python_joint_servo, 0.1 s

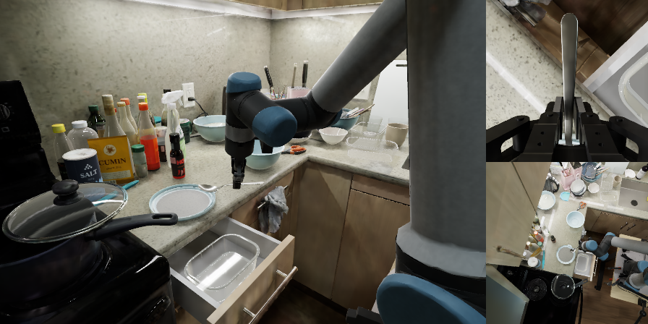R joints -201 -75 122 -151 -93 116, 541 -78 72, 21 -14 -97, -66 71 -24, 10. Camera 103 429 420, 58 -71 -39, -77 -63 0
arm.servo_j([-3.505, -1.302, 2.130, -2.640, -1.628, 2.017])
arm.gripper.move(0.010)

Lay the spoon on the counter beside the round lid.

arm.servo_j([-3.512, -1.199, 2.018, -2.629, -1.633, 2.286])
arm.gripper.move(0.000)
